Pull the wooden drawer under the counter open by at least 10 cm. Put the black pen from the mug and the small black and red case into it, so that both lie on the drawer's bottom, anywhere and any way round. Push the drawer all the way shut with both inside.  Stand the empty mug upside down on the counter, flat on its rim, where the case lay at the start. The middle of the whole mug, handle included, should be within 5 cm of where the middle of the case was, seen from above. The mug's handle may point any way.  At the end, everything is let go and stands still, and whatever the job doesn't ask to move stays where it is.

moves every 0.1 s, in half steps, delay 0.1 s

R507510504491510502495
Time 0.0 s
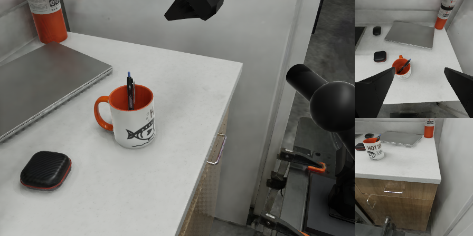C541 R503554378433568530539498592086

R515518508480518506500
R532542514458540513490
R545558519441558517493
R553576519430570521484
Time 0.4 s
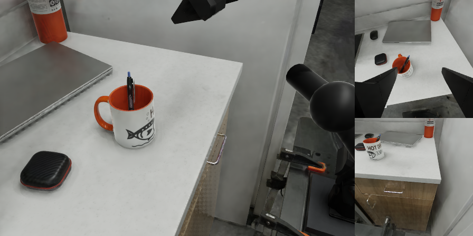C541 R508562380436571529560523576067

R558578516427574522495
R559584510429576523483
R560586508427580522500
R559588501429580523483
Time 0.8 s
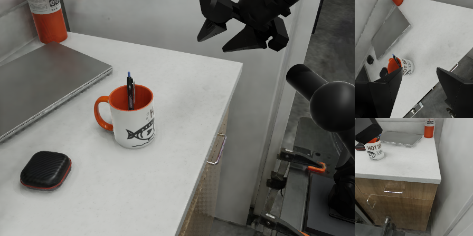C541 R520578382441576526580558515044

R558590499429580523500
R552594496431582523482
R549596493431584525500
R536594494433584523483
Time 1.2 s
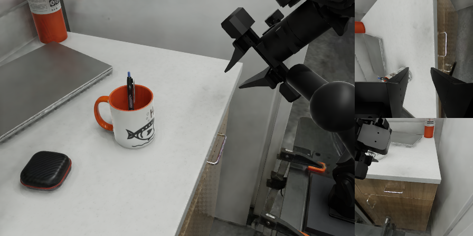C541 R531596381444579523558558443023

R525594498433584523500
R510594500433584521483
R503594505433586521500
R500592502436586520483
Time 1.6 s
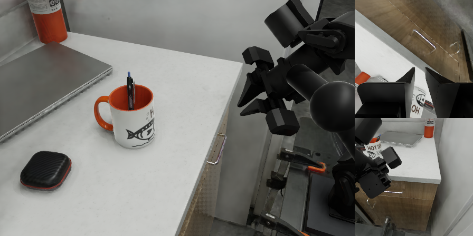C541 R533615381445581520503526404003

R503594497436586518500
R501554496461552509500
R500518500487518503500
hold
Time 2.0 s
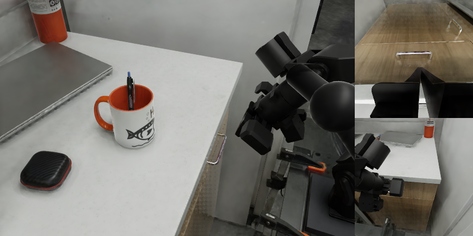C541 R534626381447583518464498407000

hold
hold
hold
R497506503501500502500
R494514507501500504500
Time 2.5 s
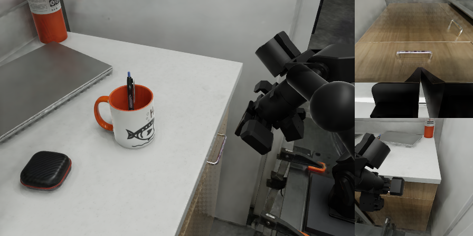C541 R534627381447582519465499406000

R487532513504500509500
R480544516505500515500
R477550519507500516500
R475546519505500514500
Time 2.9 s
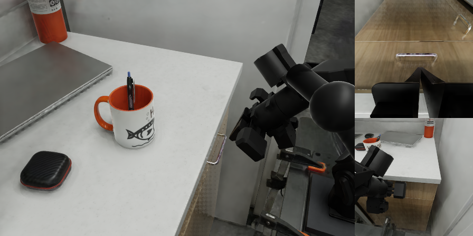C541 R530635384440577521465498406000

R472538516504500509500
R468530513
R475524511
R486524507
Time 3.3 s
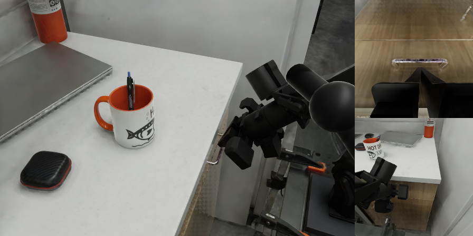C541 R525641387437574523465499406000

R506520499497500493500
R520516492493500484500
R536508488491500475500
R552506481488500471500
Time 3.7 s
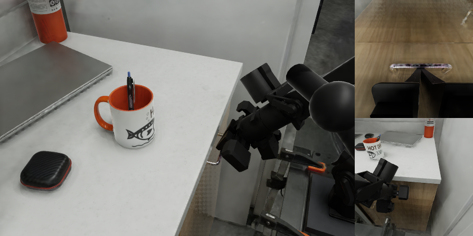C541 R527643386442579520465499406000

R566506474487500468500
R572506472487500466500
R574504472491502475500
R574504472493500484500
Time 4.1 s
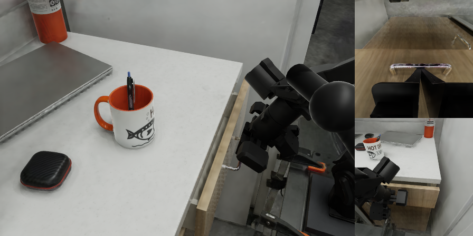C541 R540644381460591514465499406000

R570504473496500491500
R563502476
R548502480
R534502485
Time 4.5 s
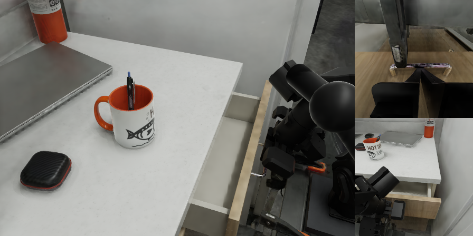C541 R552644377464592512465498407000

R516502491
R505500497
hold
hold
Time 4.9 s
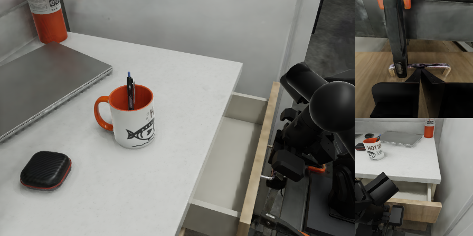C541 R554644376463592512465498406000

hold
R500490500
R500478500
R500444500499500496500
R502416500498500491500
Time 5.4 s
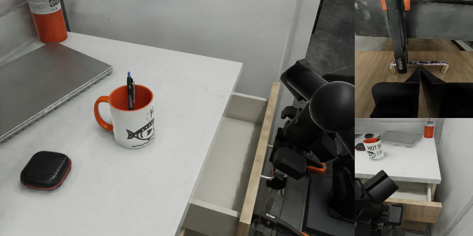C541 R554639376464593512465498406000

R494398507501490488514
R487394513505478487506
R463392526517454490506
R446396537523434491500
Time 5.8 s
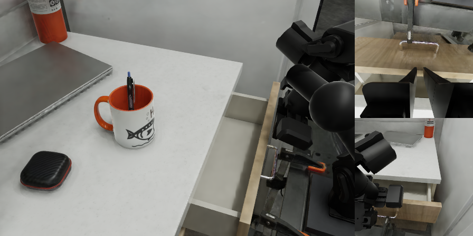C541 R552619378471595510480504402000

R429402539528422492509
R423406538530420493500
R411414531531416491507
R405420529533412491500
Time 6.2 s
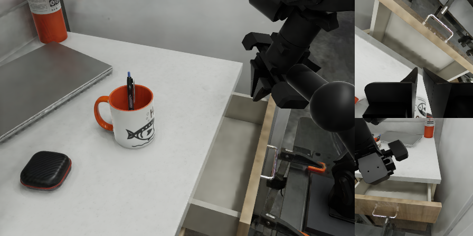C541 R536600385470595511536522409009

R395430521535410492507
R392434514534410494505
R387442502537410492508
R386448496537412492505
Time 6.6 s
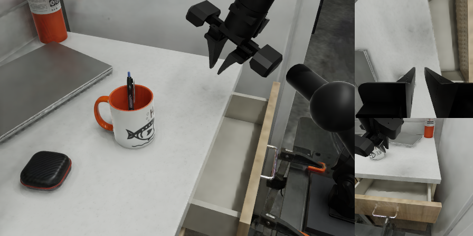C541 R515588388466593513582536456017

R383462481539410493508
R383474473538410495500
R380486460540410495508
R380492452542410495500
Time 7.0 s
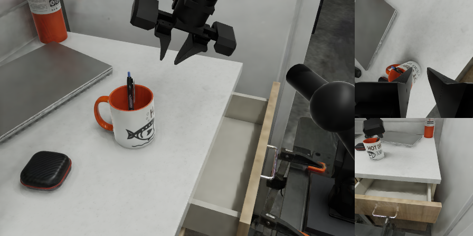C541 R492583383462591514591535522026

R429498469526446496500
R478500491509482498500
R501500504
hold
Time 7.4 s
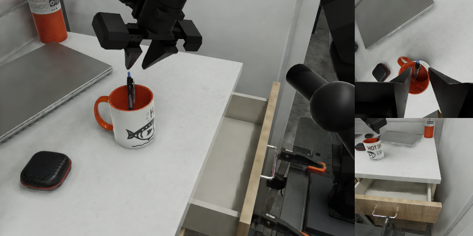C541 R483584379460591514583529547029

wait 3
R496504501
R493510503
R487516501
R485522501
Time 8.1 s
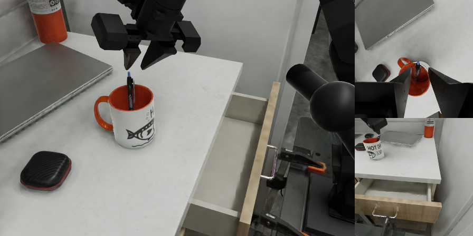C541 R482585379460591514583530547029

R487520503
R491520504
R491520504
R491520504
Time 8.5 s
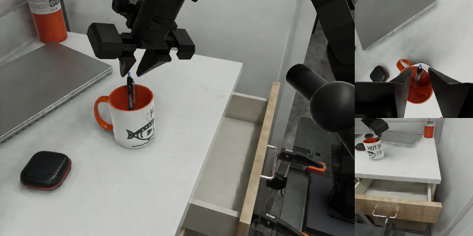C541 R479589380460591514583530548029

R495510503500500502470
R498504501500500502470
R500500500500500500484
R500500498500500500491
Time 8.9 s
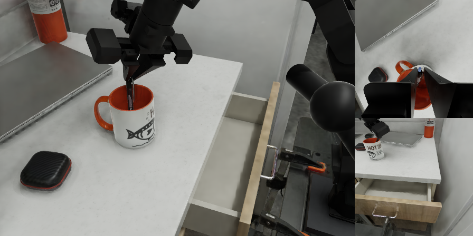C541 R479591380459590514583530547009

R500498500500502500491
R500500500500500500491
R501488502501500502491
R505478503501500506491
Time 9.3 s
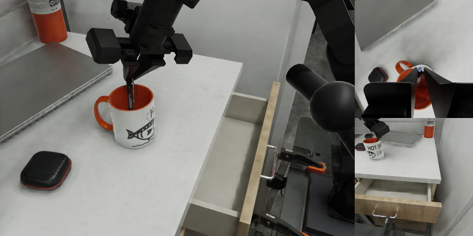C541 R479590380459590514583530547009

R510448509505500514491
R516428510508500518491
R520412513510500521491
R522406513509500523491
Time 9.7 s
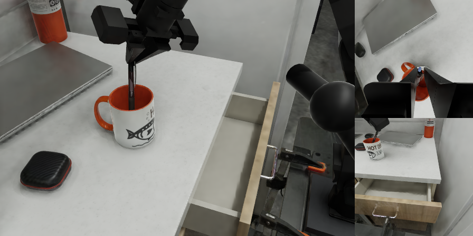C541 R481578382450584518579537549009

R521404515509500523491
R522404513511500525491
R513442507507502514491
R504482501
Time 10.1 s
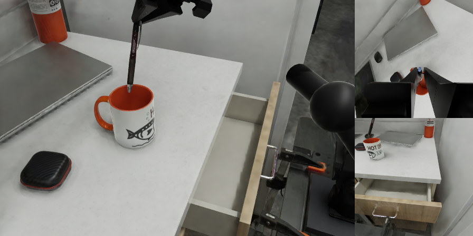C541 R485560385437574523573545551009

hold
hold
hold
hold
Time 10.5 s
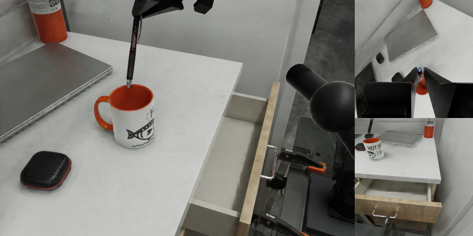C541 R485561384438575523573545551009

R516506510492510500491
R533510516485520501491
R571522531471544501491
R600532540458562503491
R619542538452574503491
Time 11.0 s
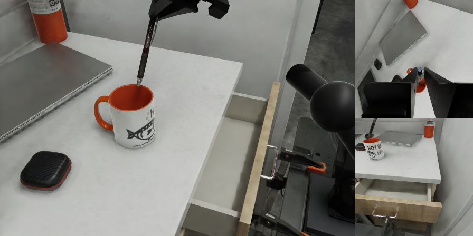C541 R497565390445579526583551520009

R623544529452578505491
R623548516454582506491
R623550508454582506491
R618554495455584508491
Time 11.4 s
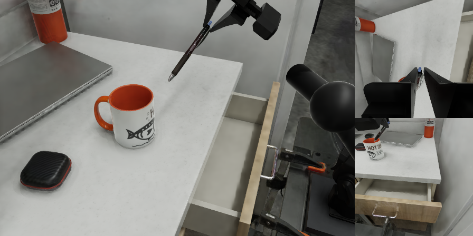C541 R522573394458586527575550456009

R616558488457586508491
R610560476459586509491
R608562470461586509491
R599566462461588507491
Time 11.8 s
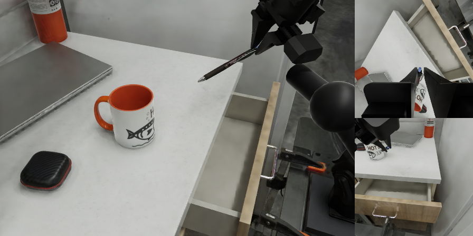C541 R544584390469592524531534411009

R592566456463590508491
R574570456464584504491
R559576458466576498491
R518582484466548480491
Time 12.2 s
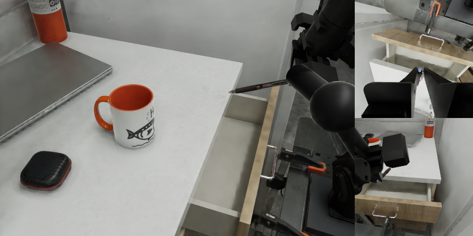C541 R559598382479597516474510404009

R486586507465524467491
R456584521474506471491
R443582526484502482491
R430574527494500492491
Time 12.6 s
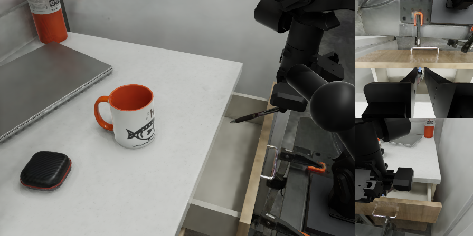C541 R553615384499600499465498406009

R428572528
R441574523
R457576517
R477574509499500498491
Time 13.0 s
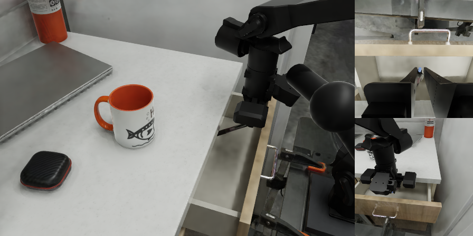C541 R541630389500600498465498406009

R488568506
R496556501
R498546501500500498491
R498538501
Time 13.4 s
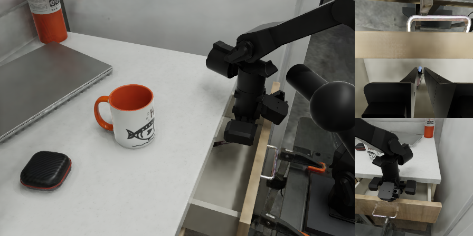C541 R540642389501600497465498406009

R500536500
R500520498500500500521
R502508500500500500521
R500500502500500500520
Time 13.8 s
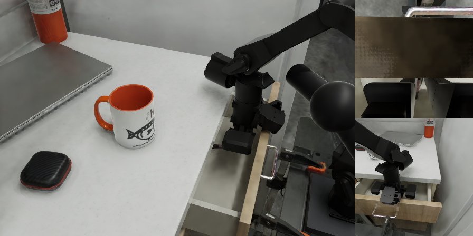C541 R540647389502600498465498406030

hold
hold
hold
hold
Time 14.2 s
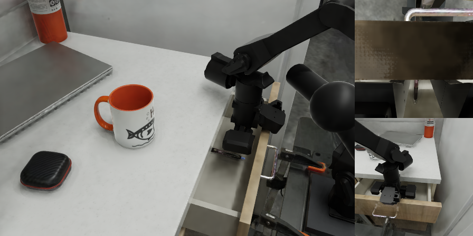C541 R540647389502600497465498406031

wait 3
R500488500
R502474500
R502444500
R502422499499500498500
R502396499501500502500
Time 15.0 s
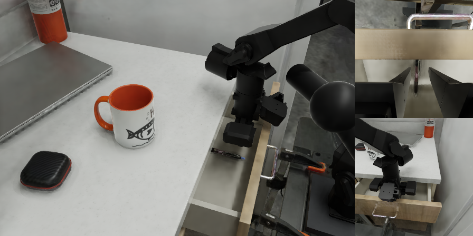C541 R540637390502600497465498406031

R502384499504498509500
R482382506509480512500
R459388515514462511500
R434392518520442511506
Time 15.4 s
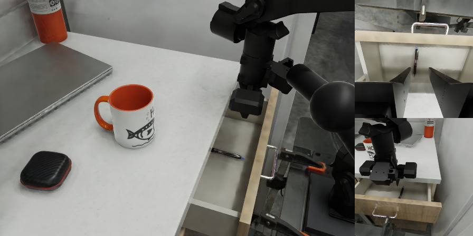C541 R536614391495600502477501403031

R424394517525432508506
R420402508527426506509
R421408502529424507505
R415422495532420505509
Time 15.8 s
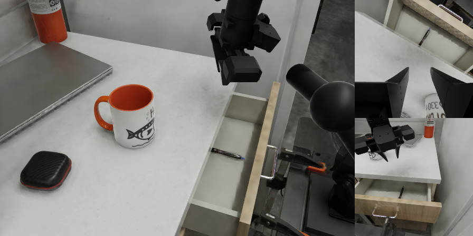C541 R521594393485598515525519405041

R410432489534416502506
R402448481539412501510
R395458474541410499506
R387468464544408498510
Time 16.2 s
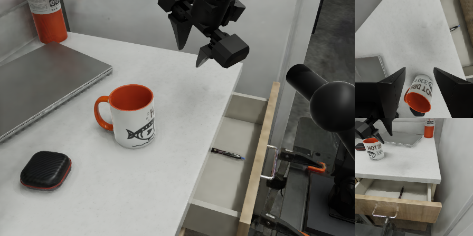C541 R501583389470592525573539444053

R383474454548406497506
R386476445550410497511
R388476435552412498506
R396490427551416493524
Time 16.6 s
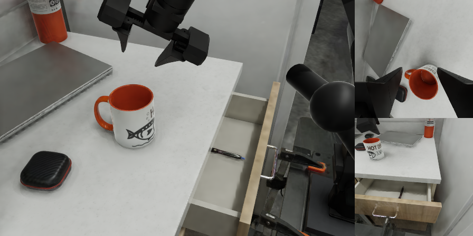C541 R479579379453584529588545513066

R401500424549420491520
R410520419546426486511
R419536417543432483500
R430554414540434478500
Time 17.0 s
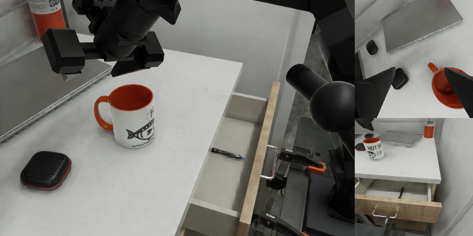C541 R461583363445579527568524569086

R436568413539436474500
R444580413537438472500
R449582410537438474500
R472550444522462485500
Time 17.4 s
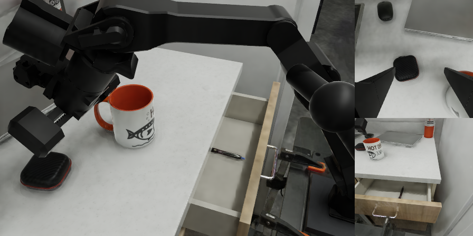C541 R450598346449583522532494595086

R492518482507488496500
R501498504
hold
hold
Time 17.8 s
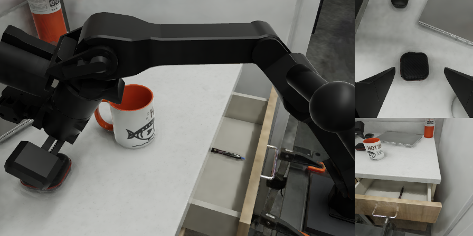C541 R448600344449583522526490596086

hold
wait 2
R494504501
R489510502
R481520504500500502500
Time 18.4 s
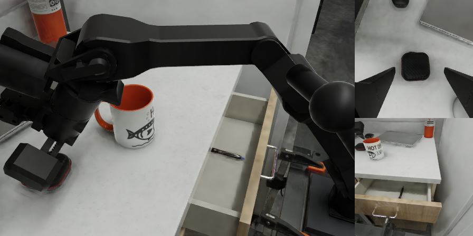C541 R448601343449583522526490596086

R472530504499498504500
R471534501
R475536502
R485532505
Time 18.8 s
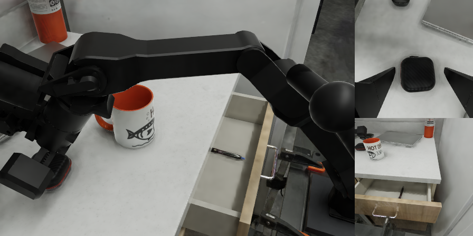C541 R443608344448583521525491596086

R489528502
R493528503500500498500
R493530503501500496500
R495518503501500496473
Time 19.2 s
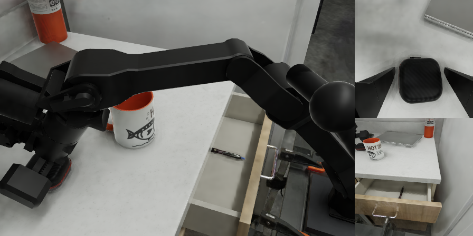C541 R441614345449583521525491596086

R498506501500500498473
R498496500500500502487
R500498500500500502490
R500500500500500500490
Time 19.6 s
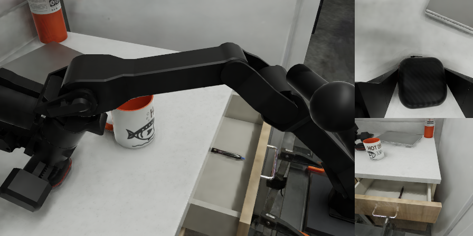C541 R441615345449584521525491596071

R500500500500500500490
R500488498
R502480499500500502490
R506458499501500504490
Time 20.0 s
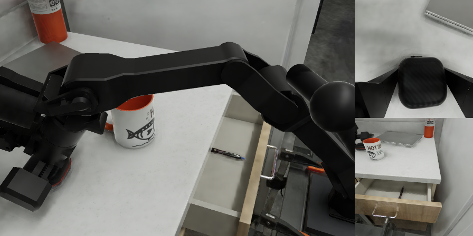C541 R441613345449583521525491596071

R512444501500500508490
R508462500
R502484500
hold
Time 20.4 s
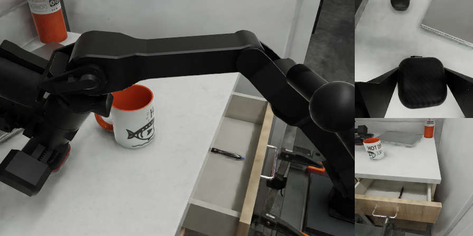C541 R442606345446581521526492596071

hold
hold
hold
R506484508495508503490
R511470513490514506490
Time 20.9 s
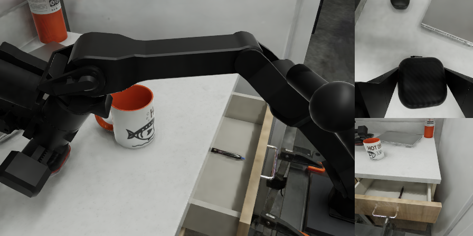C541 R442606345446582521526492596071

R526436531480530516490
R538412542470542524490
R551398547463548528490
R557398548463550528490
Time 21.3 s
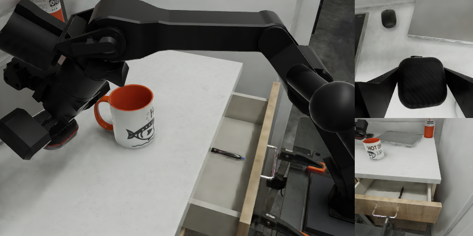C541 R449589352440577522550514585071

R567412548457552525490
R575422550453556524490
R585442551448562519490
R593456548445566518490
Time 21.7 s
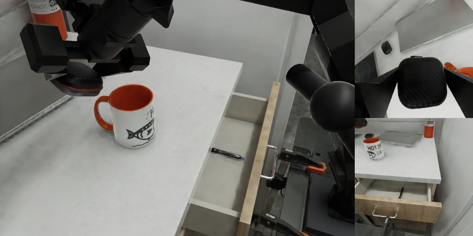C541 R463572362437574525573546550070

R605472545441572515490
R611486542436578512490
R617500537434584509490
R620508532432588509490
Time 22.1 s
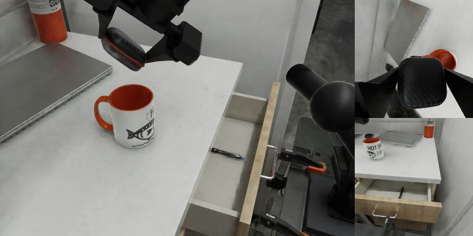C541 R484568370445579526578560483070

R616524523437586506490
R609536515440586500490
R599552509448582496490
R591562505450580493490
